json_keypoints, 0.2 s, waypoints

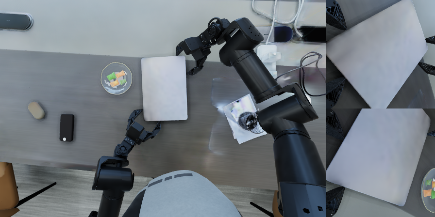R 454 -197 8, -9 56 -82, 99 15 0, 92. L 279 18 10, 39 -56 -73, -82 -57 0, 92. Camera 290 -98 787, 0 7 -100, -35 -94 -6
{"right": {"points": [464.9, -264.4, 106.7, 398.5, -205.4, 8.4, 509.5, -188.1, 8.0]}, "left": {"points": [231.3, 85.7, 96.9, 232.6, -13.9, 9.5, 324.6, 50.7, 9.6]}}

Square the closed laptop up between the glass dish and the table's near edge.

{"right": {"points": [441.1, -246.3, 106.3, 374.8, -180.6, 12.2, 486.2, -166.0, 11.1]}, "left": {"points": [242.2, 89.3, 113.0, 240.2, -13.5, 29.5, 336.3, 44.7, 31.1]}}
